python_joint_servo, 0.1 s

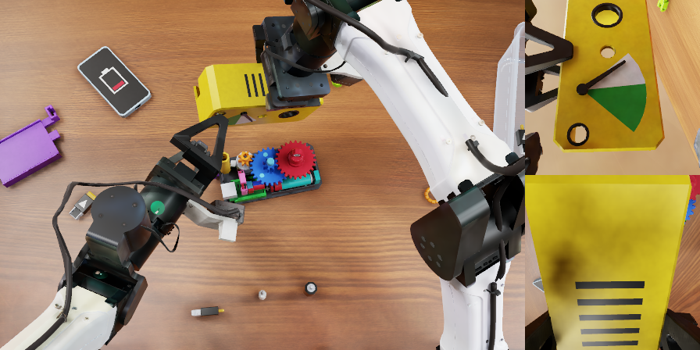R joints 29 122 126 -81 -15 108, 375 11 206, 6 34 -94, -97 -18 -12, 61. L joints -24 66 12 45 9 110, 310 91 184, 84 -52 -15, 4 33 -94, 94. Camera 19 35 906, 31 -2 -95, -1 -100 1
right.servo_j([0.512, 2.137, 2.202, -1.413, -0.261, 1.882])
right.gripper.move(0.061)
left.servo_j([-0.416, 1.146, 0.216, 0.783, 0.151, 1.915])
left.gripper.move(0.094)

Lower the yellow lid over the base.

right.servo_j([0.511, 2.153, 2.214, -1.421, -0.262, 1.879])
right.gripper.move(0.019)
left.servo_j([-0.416, 1.147, 0.216, 0.785, 0.151, 1.915])
